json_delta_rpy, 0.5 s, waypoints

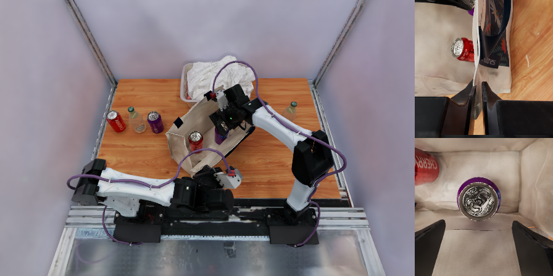R 351 -50 151, 41 39 -83, 70 -72 0, 82. L 129 27 209, 86 -29 -43, -52 -53 -67, 7. Camera -184 13 970, 50 2 -87, 1 -100 -2

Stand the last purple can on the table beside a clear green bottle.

{"right": {"position": {"x": 4.5, "y": 2.3, "z": -7.9}, "rotation": {"roll": -0.3, "pitch": 0.1, "yaw": -0.1}, "grip": 0.96}, "left": {"position": {"x": 0.0, "y": 0.1, "z": 0.0}, "grip": 0.00}}
